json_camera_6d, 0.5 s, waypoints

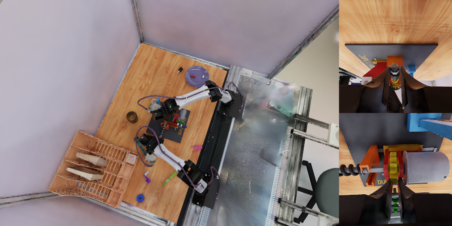R -2 38 1295, -19 21 96, 32 -91 26, 12. L -62 166 1275, 8 7 99, -95 -30 10, 16. Camera 1349, 0 -30 -95
{"right": {"position": [-0.002, 0.038, 1.295], "rotation": [-0.930, -0.352, -0.105, 0.316, -0.913, 0.257], "gripper": 0.012}, "left": {"position": [-0.062, 0.166, 1.275], "rotation": [-0.308, 0.951, -0.041, -0.948, -0.303, 0.096], "gripper": 0.016}}

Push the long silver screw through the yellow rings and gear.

{"right": {"position": [-0.003, 0.041, 1.294], "rotation": [-0.929, -0.354, -0.102, 0.316, -0.908, 0.275], "gripper": 0.000}, "left": {"position": [-0.057, 0.152, 1.279], "rotation": [-0.325, 0.945, -0.026, -0.946, -0.324, 0.027], "gripper": 0.000}}
